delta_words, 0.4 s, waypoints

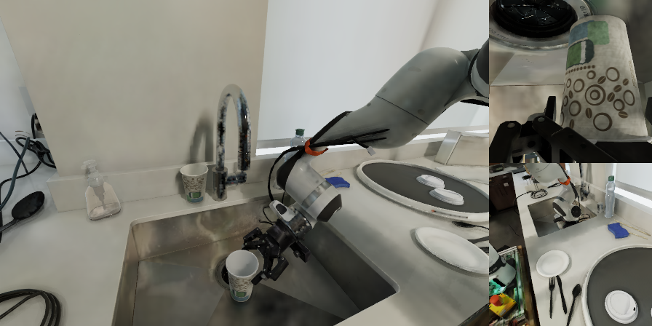R 25 487 376, -74 53 -42, 47 -5 -88, 87. Camera 395, 2 40 92, 100 -5 0

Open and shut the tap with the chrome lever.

R right 44 up 65 away 24 tipleft 1 open 1
